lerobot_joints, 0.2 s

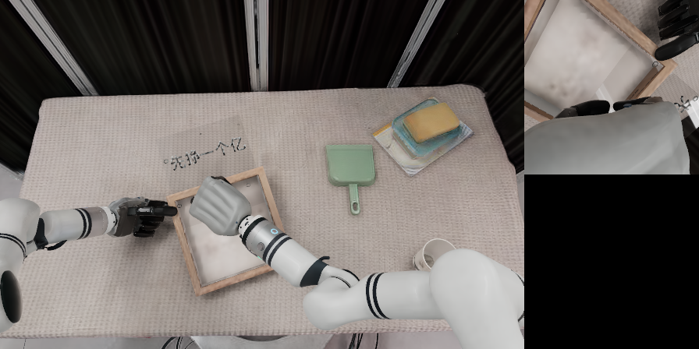R joints 82 -100 9 -80 -39 46 -71, 447 102 134, 27 13 -95, 52 81 26, 5, tips 10 101 107, -1 109 138, -7 86 89, -22 89 75, -39 89 66. L joints -69 -89 40 -41 115 48 -182, 458 203 74, 4 -100 -9, 29 10 -95, 43, tips -30 91 124, -21 127 146, -5 80 81, 14 85 86, 29 89 67. Camera 212 4 871, 39 1 -92, 0 -100 -1
{"right_j1.pos": 82.3, "right_j2.pos": -99.6, "right_j3.pos": 9.2, "right_j4.pos": -80.1, "right_j5.pos": -39.5, "right_j6.pos": 45.9, "right_j7.pos": -70.7, "right_grip.pos": 4, "right_thumb_x.pos": 9.5, "right_thumb_y.pos": 100.8, "right_thumb_z.pos": 107.2, "right_index_x.pos": -0.9, "right_index_y.pos": 109.0, "right_index_z.pos": 138.3, "right_middle_x.pos": -7.3, "right_middle_y.pos": 85.8, "right_middle_z.pos": 88.7, "right_ring_x.pos": -21.6, "right_ring_y.pos": 89.3, "right_ring_z.pos": 74.7, "right_little_x.pos": -38.9, "right_little_y.pos": 89.1, "right_little_z.pos": 66.0, "left_j1.pos": -68.9, "left_j2.pos": -88.6, "left_j3.pos": 40.2, "left_j4.pos": -41.1, "left_j5.pos": 115.5, "left_j6.pos": 47.8, "left_j7.pos": -182.4, "left_grip.pos": 41, "left_thumb_x.pos": -30.2, "left_thumb_y.pos": 91.2, "left_thumb_z.pos": 123.6, "left_index_x.pos": -20.7, "left_index_y.pos": 127.5, "left_index_z.pos": 146.0, "left_middle_x.pos": -5.3, "left_middle_y.pos": 79.5, "left_middle_z.pos": 81.2, "left_ring_x.pos": 13.8, "left_ring_y.pos": 84.9, "left_ring_z.pos": 85.6, "left_little_x.pos": 28.6, "left_little_y.pos": 88.9, "left_little_z.pos": 67.0}

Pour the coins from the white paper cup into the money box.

{"right_j1.pos": 70.1, "right_j2.pos": -91.9, "right_j3.pos": 8.0, "right_j4.pos": -92.3, "right_j5.pos": -46.1, "right_j6.pos": 52.5, "right_j7.pos": -64.8, "right_grip.pos": 25, "right_thumb_x.pos": 8.9, "right_thumb_y.pos": 98.9, "right_thumb_z.pos": 112.2, "right_index_x.pos": -1.1, "right_index_y.pos": 114.0, "right_index_z.pos": 140.8, "right_middle_x.pos": -7.3, "right_middle_y.pos": 85.8, "right_middle_z.pos": 88.7, "right_ring_x.pos": -21.6, "right_ring_y.pos": 89.3, "right_ring_z.pos": 74.7, "right_little_x.pos": -38.9, "right_little_y.pos": 89.1, "right_little_z.pos": 66.0, "left_j1.pos": -68.9, "left_j2.pos": -88.6, "left_j3.pos": 40.2, "left_j4.pos": -41.1, "left_j5.pos": 115.5, "left_j6.pos": 47.8, "left_j7.pos": -182.4, "left_grip.pos": 0, "left_thumb_x.pos": -30.0, "left_thumb_y.pos": 91.0, "left_thumb_z.pos": 123.9, "left_index_x.pos": -20.6, "left_index_y.pos": 127.1, "left_index_z.pos": 145.9, "left_middle_x.pos": -5.3, "left_middle_y.pos": 79.5, "left_middle_z.pos": 81.2, "left_ring_x.pos": 13.8, "left_ring_y.pos": 84.9, "left_ring_z.pos": 85.6, "left_little_x.pos": 28.6, "left_little_y.pos": 88.9, "left_little_z.pos": 67.0}
